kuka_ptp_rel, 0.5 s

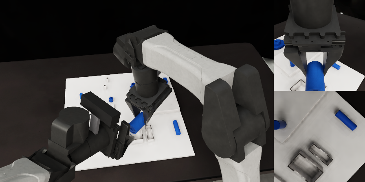R joints 25 115 106 -78 11 74, 344 -81 117, 13 -16 -98, -76 -65 1, 30. L joints -39 78 35 25 11 4, 292 -26 126, 60 -74 -31, -78 -63 0, 48. Camera -121 10 706, 69 -12 -71, -16 -99 0

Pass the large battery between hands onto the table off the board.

R: GRIP(0.0)
L: PTP_REL {A1 -0.62, A2 5.93, A3 2.79, A4 3.25, A5 -0.60, A6 -0.12}
L: GRIP(50.3)
